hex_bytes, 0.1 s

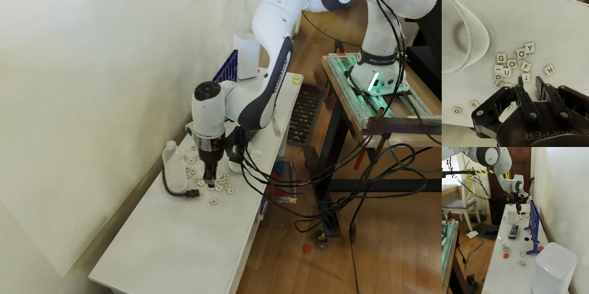R -38 780 659, -1 100 -1, -14 -1 -99, 31. Camera 825, -1 69 72, 100 1 0

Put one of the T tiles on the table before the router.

8037FC7F7800800800A5B
